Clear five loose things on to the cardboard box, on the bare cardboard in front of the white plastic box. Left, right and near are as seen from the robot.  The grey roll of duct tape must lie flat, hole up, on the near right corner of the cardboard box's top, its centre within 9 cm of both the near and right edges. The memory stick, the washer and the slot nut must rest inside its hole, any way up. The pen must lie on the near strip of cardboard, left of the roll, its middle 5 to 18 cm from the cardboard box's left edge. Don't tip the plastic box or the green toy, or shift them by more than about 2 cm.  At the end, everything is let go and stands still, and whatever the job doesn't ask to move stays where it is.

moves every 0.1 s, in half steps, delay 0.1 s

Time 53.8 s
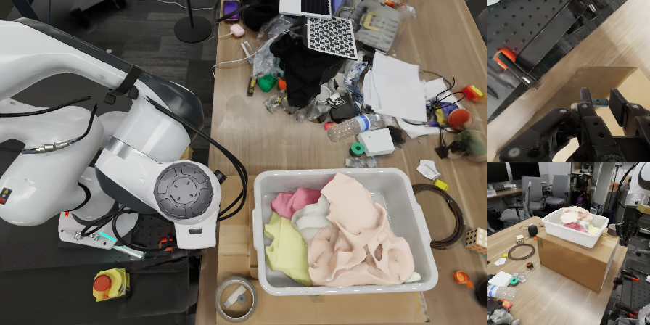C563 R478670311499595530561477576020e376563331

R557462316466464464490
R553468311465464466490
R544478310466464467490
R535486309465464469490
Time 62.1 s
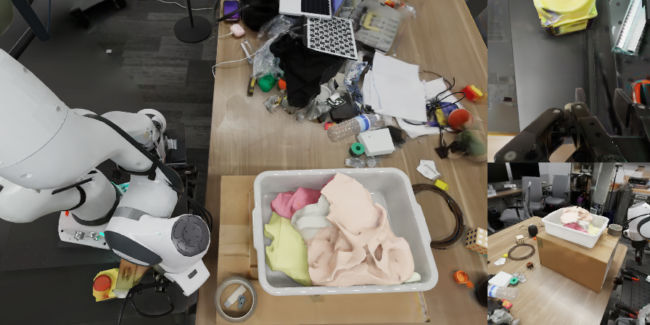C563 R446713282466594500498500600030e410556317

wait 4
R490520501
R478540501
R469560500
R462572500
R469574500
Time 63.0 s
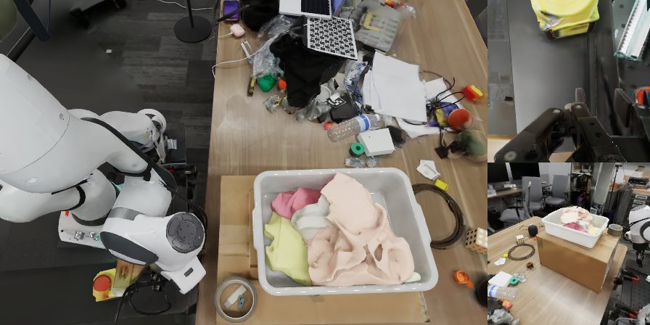C563 R443717282467594498497501600030e412557316

R477570499
R488560497
R493550496
R501536491
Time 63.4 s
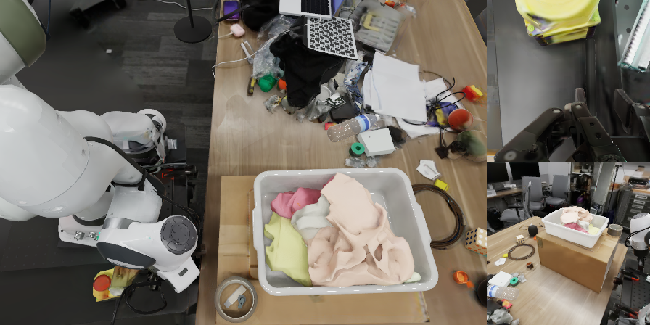C563 R439724283466594498497501600030e421558309

R503526488
R503518488
R503514488
R503512488500500500471
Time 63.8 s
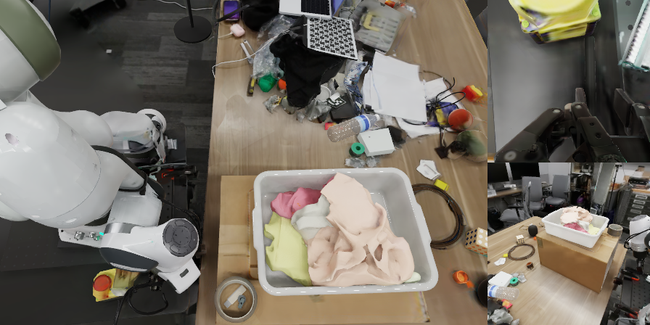C563 R439727283466594499497500600030e425560305

R500512488500500500471
R501512491502502501473
R500510496502502501483
R500500500500500500491
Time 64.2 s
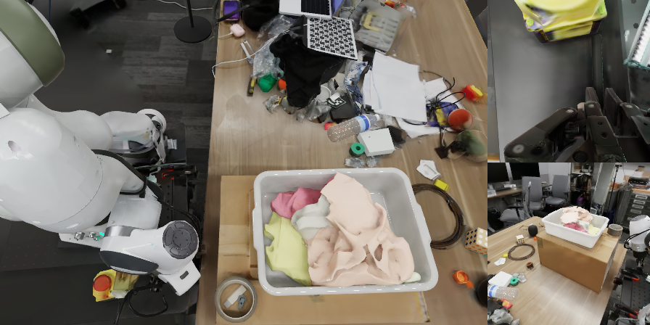C563 R440727282466594499497500600010e425560304

R500500500500500500491
R500500500500500500491
hold
R508464498
R517430499
R532382506504512498491
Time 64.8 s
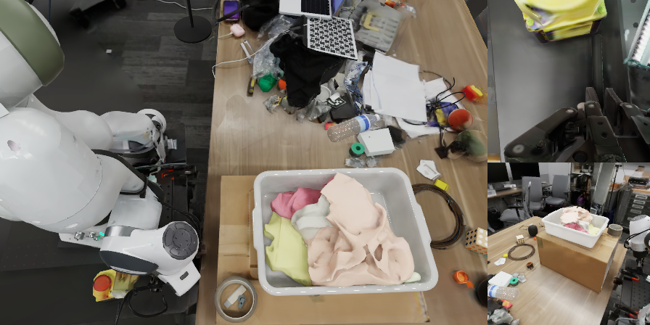C563 R440727282466594500498500600010e423559306

R545342514505524492491
R549334531509538486491
R548340544512548481491
R541358554516556479491
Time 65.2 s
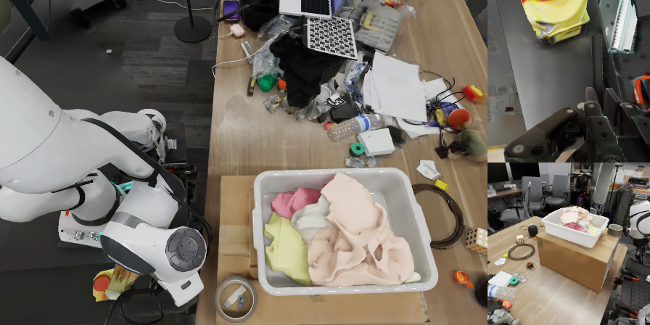C563 R446709281467594507515498599010e407557319

R538372559519560477491
R542382562519564477491
R544388561520564480491
R550396562520566480491
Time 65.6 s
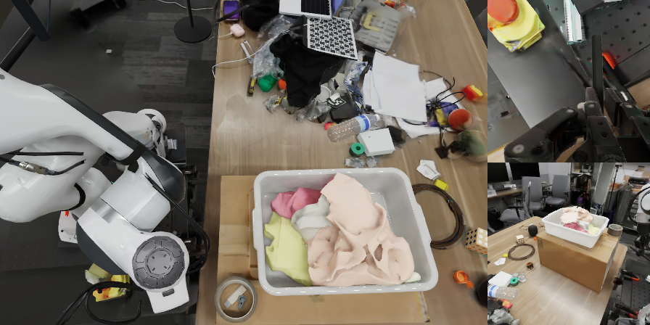C563 R452691286481596521545489589010e387559330

R555402563520566480491
R561412564520566480491
R566420565522566481491
R573432567522568481491
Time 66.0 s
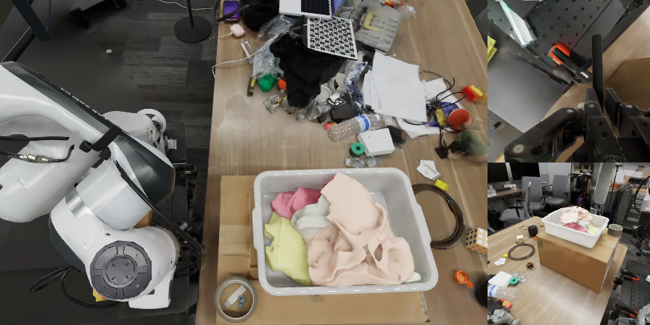C563 R461679292500595532571478567010e377564337

R577444570521568482491
R585458575521566482491
R592474579518566483491
R601492583516564482491
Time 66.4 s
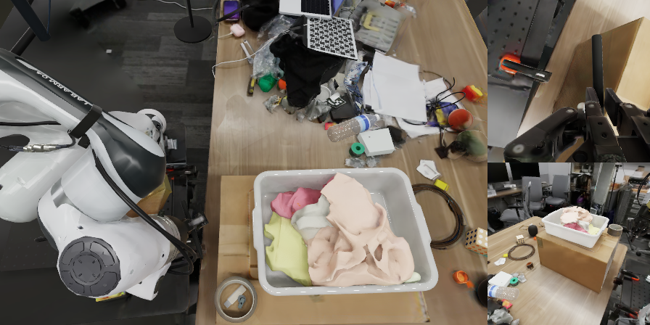C563 R475670300523590538588464531010e371567340

R608506584515562484491
R600530575512546489491
R589550565510532492491
R557544545507516497491
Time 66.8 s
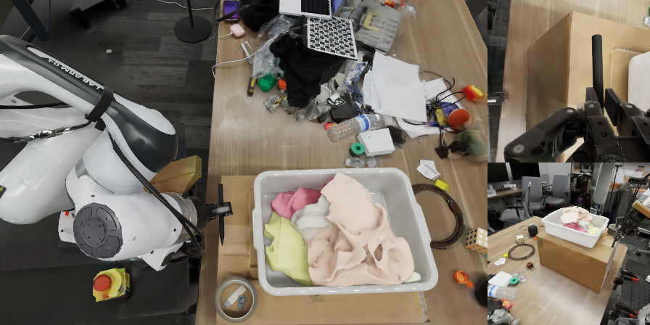C563 R489671308539585534590456506010e370568339

R533534530506508502491
R516520520
R513504517
R512496519
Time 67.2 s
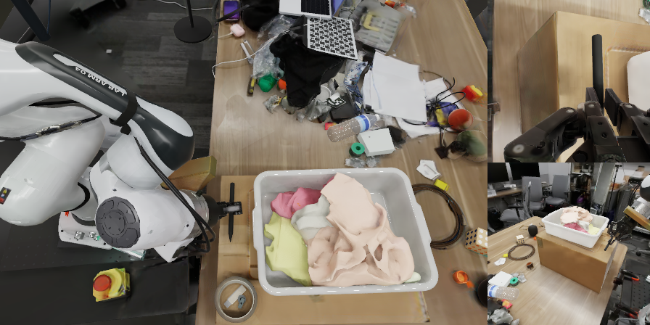C563 R493677310541585533590457500010e375564333

R512494519
R508496517
R504498512
R501500506
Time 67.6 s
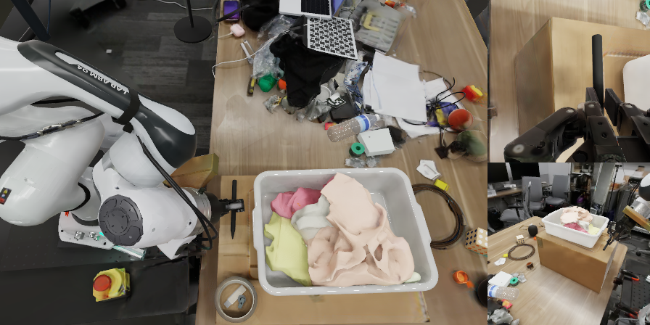C563 R494676312541584534590456499010e375564333

hold
hold
hold
R501514498
R504528498
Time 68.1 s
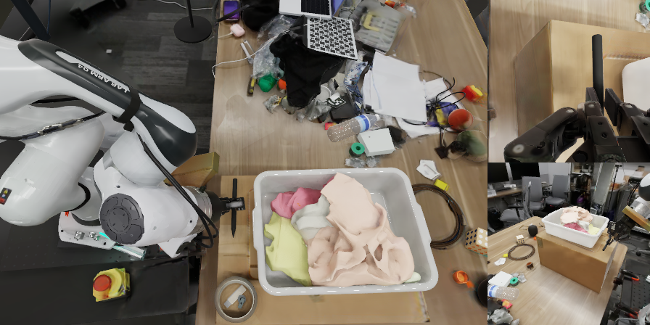C563 R495676313542584534590456499010e376563333

R503538499
R500544500
R497542498
R497536498
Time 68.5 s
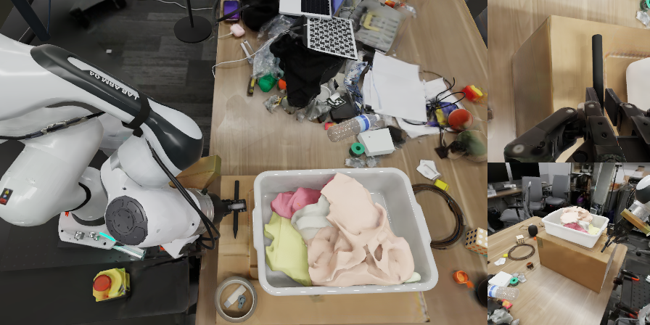C563 R496680313542584534590455499010e380562330

R497524498
R498512496
R498504496e506498502
hold
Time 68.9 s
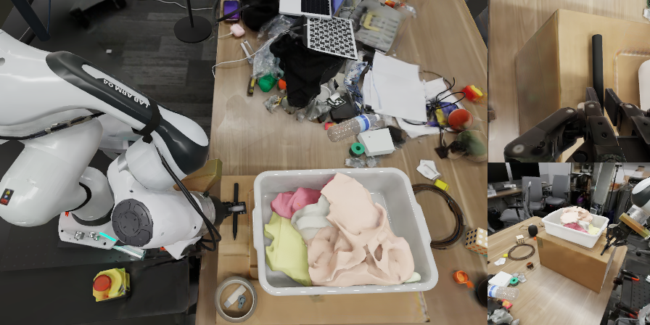C563 R495684313541585534590457500010e384560329

R500498496
R499500494
R499498494500500500514
R499496494
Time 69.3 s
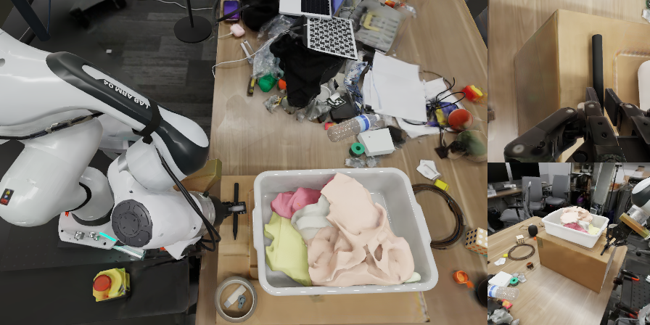C563 R496684313541584534590456500010e384560329

R498496496500500500515
R498494499500498500506
R497494501
R496496502
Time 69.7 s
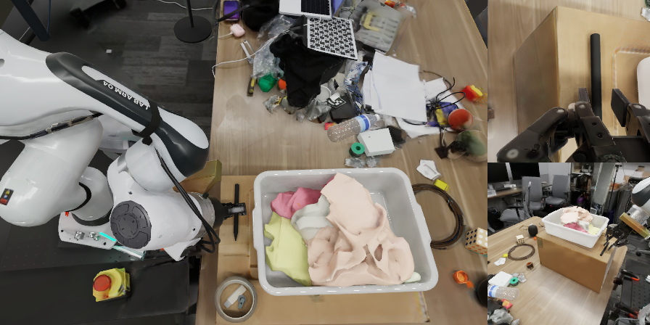C563 R496683312542584534590456500024e384560329

R496496502
R496496502
R496496502
R497496501
R497498501
hold
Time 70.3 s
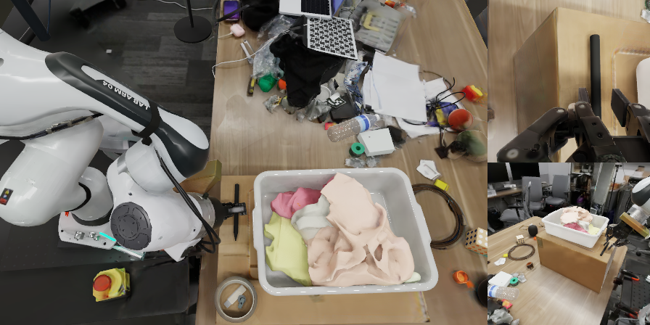C563 R496683313541584534590456500024e384560329

hold
hold
hold
R492466495500502500513
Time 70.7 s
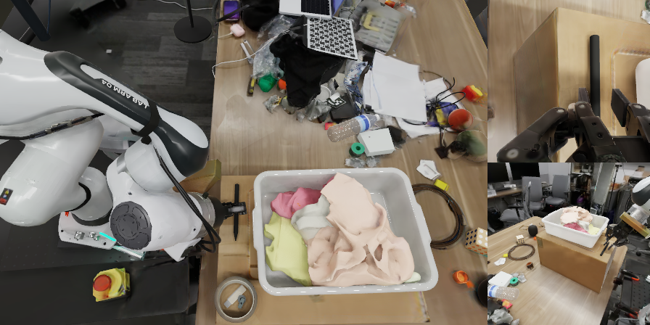C563 R496683313541584534590456501024e383561330

R487430487502502501513
R465384480501504498511
R447350479
R425334481499506494513
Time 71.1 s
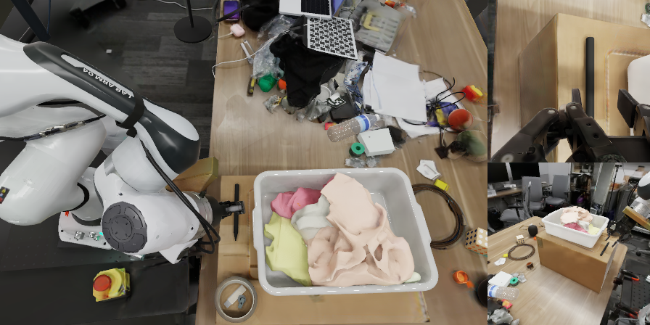C563 R493674311539585536591458502038e376565336

R409330483499506494513
R432378492500506493511
R460426501502506494500
R484470507e476532520
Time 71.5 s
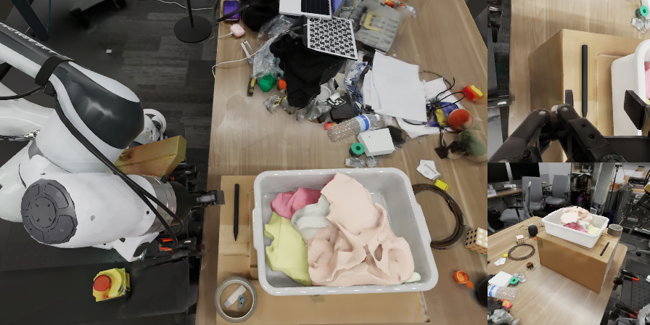C563 R482653307540585533590457501051e359580352

R497494508
R502504504
R503504502
R505502503
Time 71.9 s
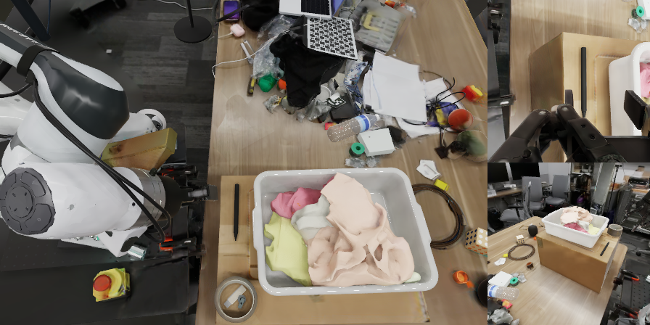C563 R480650308541585533590456501051e357584355

R506498502
R506498502
R506496502
R508494503
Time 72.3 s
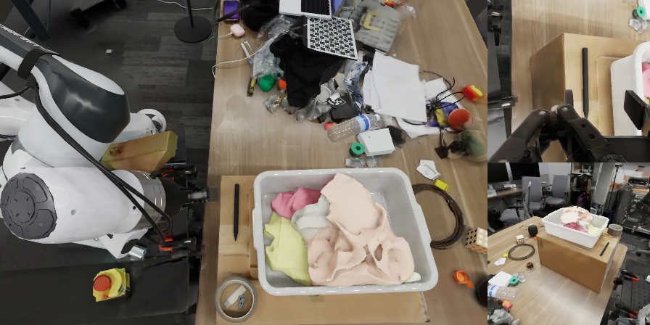C563 R480651308541585534590457500051e357584355

R508494503
R508494503
R506494502
R504496500
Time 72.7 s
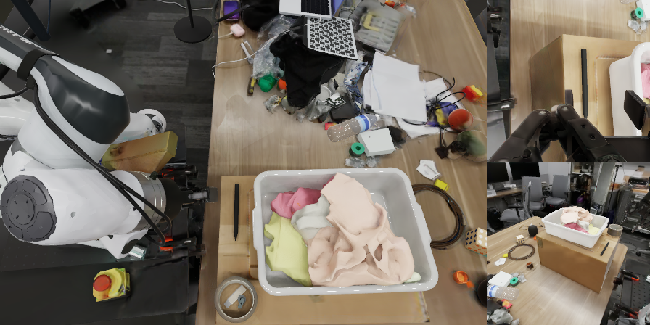C563 R480651308541584534590456499051e357583355

R504498500
hold
hold
hold
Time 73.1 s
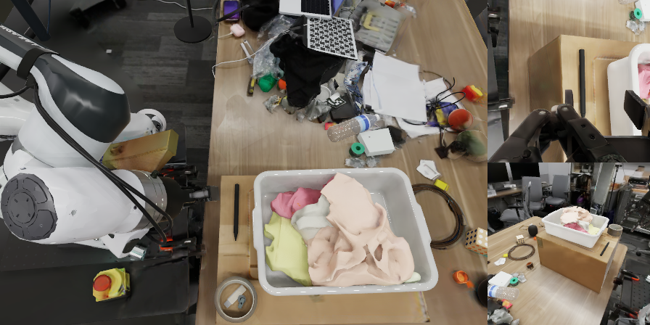C563 R481650308542584534590456499051e357583354

hold
hold
hold
hold
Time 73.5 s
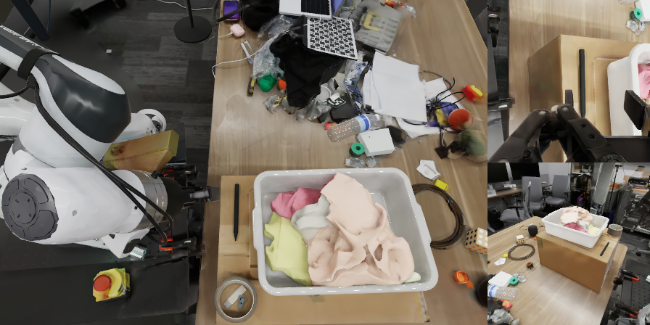C563 R481650308542584534590456499051e357583354

hold
hold
hold
hold
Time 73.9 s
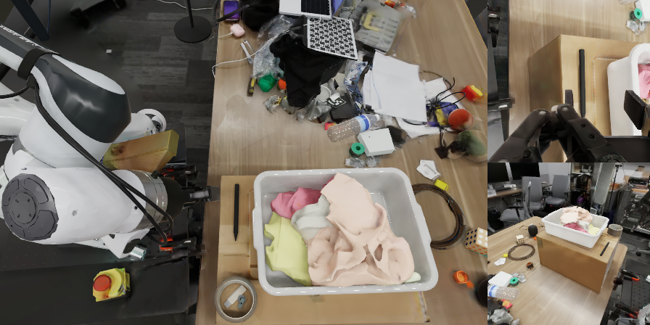C563 R481650308542584534590456499051e357583354

hold
hold
hold
hold
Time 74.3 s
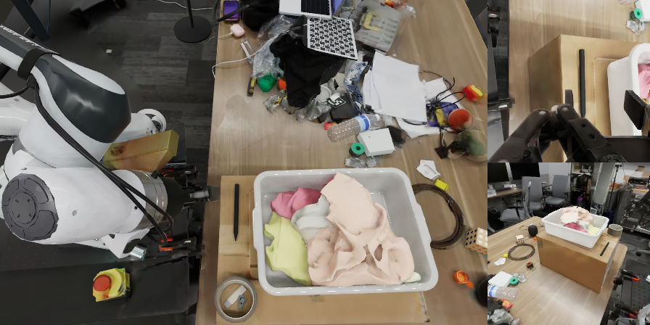C563 R481650308542584534590456499051e357583354

done
